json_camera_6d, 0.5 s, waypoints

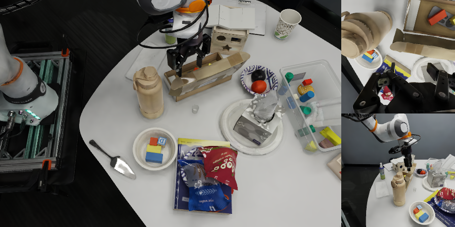R 58 -139 808, 4 63 78, 84 -44 31, 74. Camera 909, 0 -43 -90
{"arm": {"position": [0.058, -0.139, 0.808], "rotation": [-0.538, -0.641, 0.547, 0.842, -0.439, 0.315], "gripper": 0.074}}

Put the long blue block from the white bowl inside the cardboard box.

{"arm": {"position": [-0.014, 0.005, 0.770], "rotation": [-0.072, -0.815, 0.575, 0.997, -0.037, 0.071], "gripper": 0.074}}
